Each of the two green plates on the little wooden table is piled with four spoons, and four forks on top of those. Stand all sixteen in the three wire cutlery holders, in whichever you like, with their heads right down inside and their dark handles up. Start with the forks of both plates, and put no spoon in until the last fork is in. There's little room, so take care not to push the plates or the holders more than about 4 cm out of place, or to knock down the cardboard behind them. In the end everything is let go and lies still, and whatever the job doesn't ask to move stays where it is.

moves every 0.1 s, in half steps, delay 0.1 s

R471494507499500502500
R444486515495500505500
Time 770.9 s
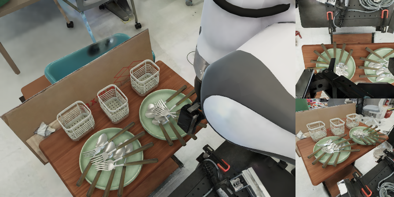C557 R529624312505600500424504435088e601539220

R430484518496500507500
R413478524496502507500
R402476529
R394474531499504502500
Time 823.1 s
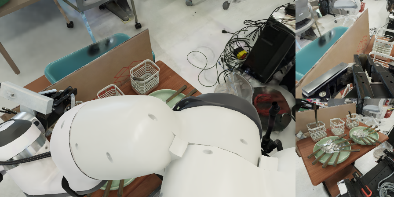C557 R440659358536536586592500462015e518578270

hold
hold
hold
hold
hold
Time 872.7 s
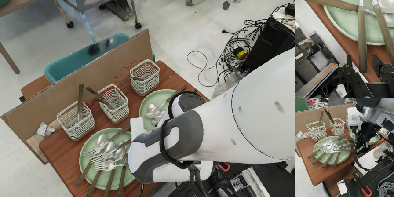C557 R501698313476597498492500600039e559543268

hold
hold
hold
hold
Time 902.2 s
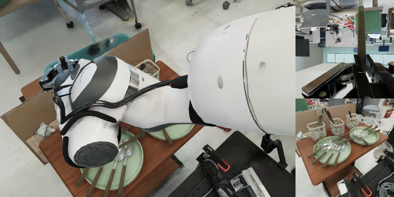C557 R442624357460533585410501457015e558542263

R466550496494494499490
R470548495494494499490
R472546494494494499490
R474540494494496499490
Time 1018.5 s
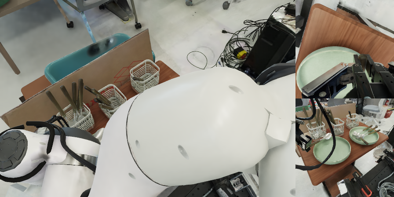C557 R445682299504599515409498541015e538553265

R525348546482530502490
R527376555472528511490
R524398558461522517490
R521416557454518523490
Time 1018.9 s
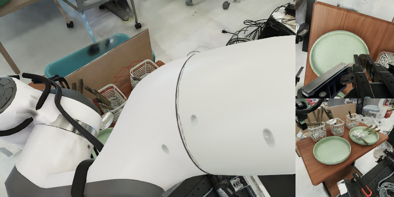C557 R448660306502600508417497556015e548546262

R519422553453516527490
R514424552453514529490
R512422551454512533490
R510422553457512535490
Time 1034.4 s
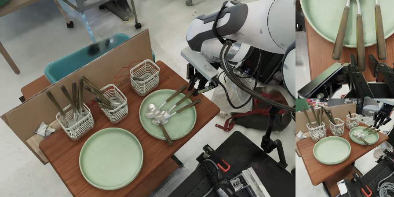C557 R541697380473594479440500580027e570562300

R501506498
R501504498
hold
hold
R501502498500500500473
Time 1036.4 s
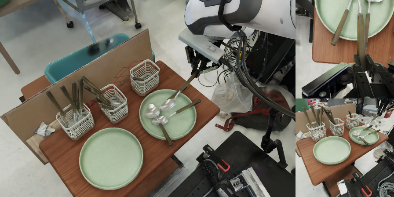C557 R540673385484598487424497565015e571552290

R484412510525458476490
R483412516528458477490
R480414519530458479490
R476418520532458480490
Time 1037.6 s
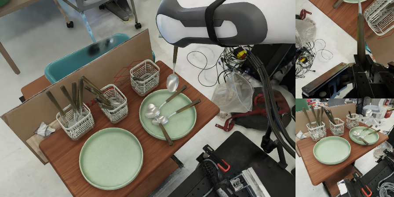C557 R521641398499595532400498505014e569543274

R443450528534456498490
R439456531535456500490
R436466533535458500490
R432474536535458502490
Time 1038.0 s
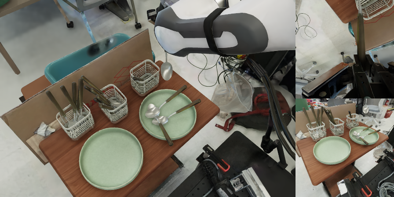C557 R511634403489587548402497483014e569543274

R431488539532460505490
R435498540530464505490
R447502537524470505490
R456506533517480504490
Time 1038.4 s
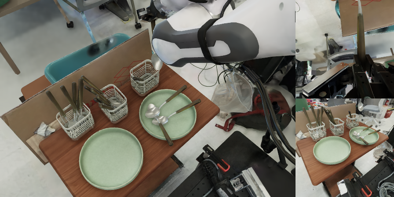C557 R501631408476578558407499464014e568544276

R462506529513486503490
R465504527509490502490
R467500526507492503490
R475502524506496501490
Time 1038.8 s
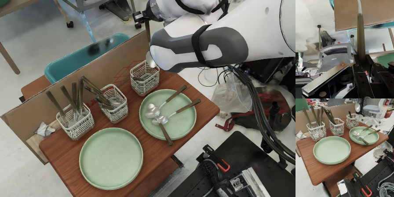C557 R496633410470574560410499457014e567547280

R481506523
R484510520
R486508518
R488506517
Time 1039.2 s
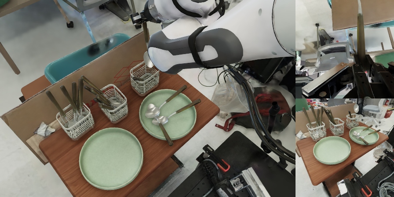C557 R495635411469573561410499456014e566548282

R489506515
R489502515
R489498515
R489496515
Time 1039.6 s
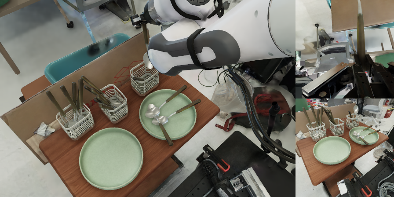C557 R494637411469573561410498456014e565549282

R491494514
R491494514
R491494512
R490496511
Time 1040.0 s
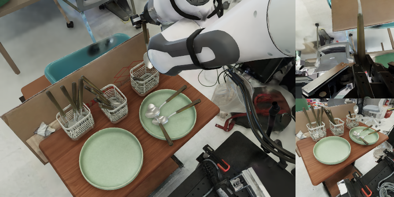C557 R494637412469573561410499456014e565549283

R492498508
R495500505
hold
hold
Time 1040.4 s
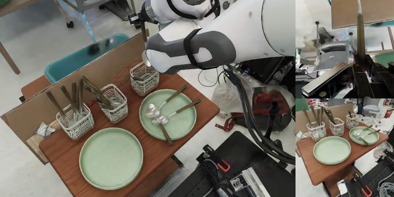C557 R493636413469572562411500455014e564549283

hold
hold
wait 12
R495528497502500501490
R489558496505500503490
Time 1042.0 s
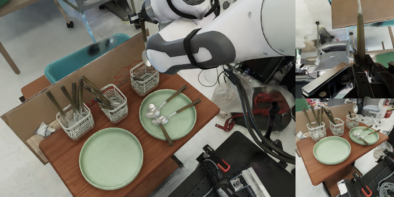C557 R493636413469572562410500456014e563550284

R487556497505500503490
R493574496
R501574494
R507572494
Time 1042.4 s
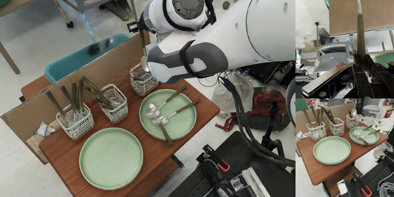C557 R492644412469572563410500456014e560552286

R507566494
R505556495
R503544495
R501530498
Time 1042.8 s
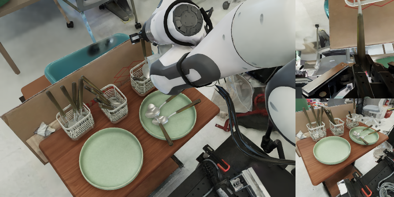C557 R493654411469572563410500456014e557555288

R502524500
R502522500
R502522500
R500520500
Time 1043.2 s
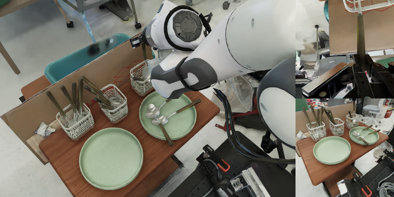C557 R493657411469571563410500456014e556557289

R501520498
R503522493
R502520491
R502518491
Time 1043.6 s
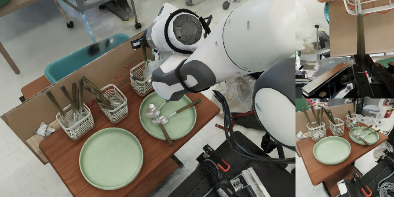C557 R494659411469571563410501456014e555558290

R500516492
R501516494
R501516494
R501516494
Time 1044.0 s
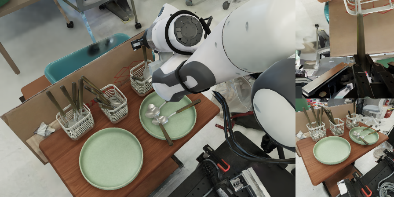C557 R494659411469571564411501455014e554558290

R501516494
R501516494
R499516494
R499516494
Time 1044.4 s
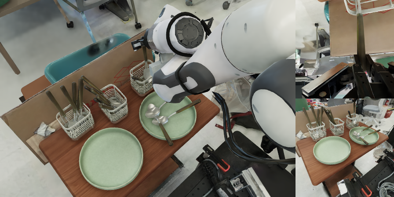C557 R494659411468570564410500455015e554558290

R499516494
R499516494
R499516494498500500516
R499516494498500500516
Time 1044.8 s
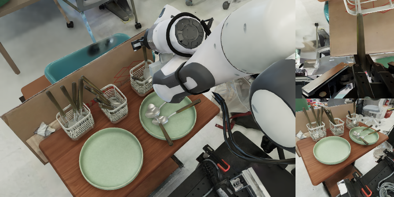C557 R494659411468570564410500455014e554558290

R500514492498500500516
R501500496498500500514
R506458488500500500505
R513422476
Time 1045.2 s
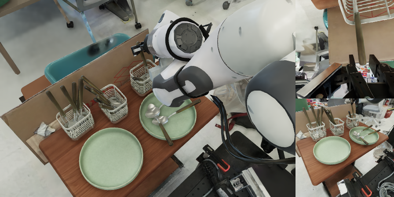C557 R494664409469571563410500456031e554558290

R521414450496500499500
R531416423490502494500
R539428403486502491500
R534442416488502493500
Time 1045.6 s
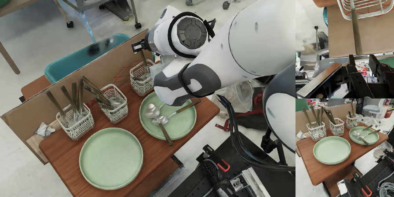C557 R495657404469572562410499456031e556553285

R537454411486502493515
R540466408484504491515
R542470400483504490512
R535470414486502491500
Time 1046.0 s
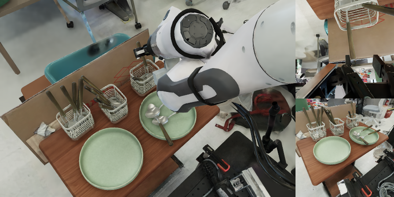C557 R498653392472577557410499457044e561546276

R534472410486502493500
R538476407486502491500
R541480402486502491500
R536478418488502493500
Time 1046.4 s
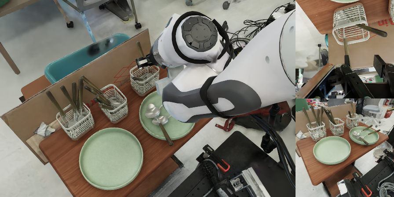C557 R501653380476582551409499459046e566542268

R536482416488502493500
R537486413488502491500
R540492407486502491500
R533488422488502493500
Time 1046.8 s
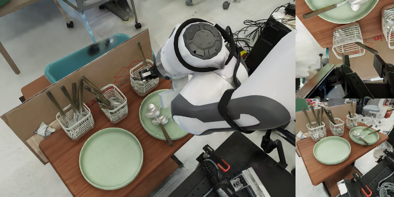C557 R504655368479587545408499460046e572539262

R533492420488502493500
R532496417488502493500
R532502408488502493500
R527496424490500494500
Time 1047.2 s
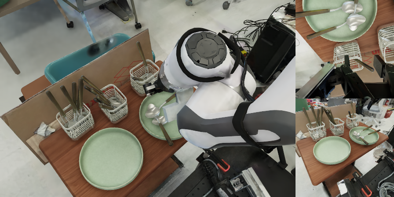C557 R508658356483591539407499462046e577537257

R528500426490500492500
R530506425488500493500
R530514417488502491500
R523506433490502494500
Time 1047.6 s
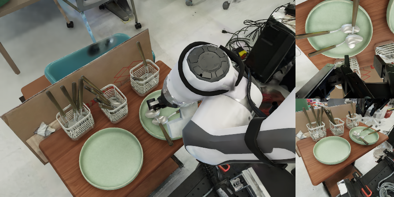C557 R511663345486594532407499463046e580536254

R520518438488502494500
R520524446488502494500
R519532450488502494500
R514522462492502494500
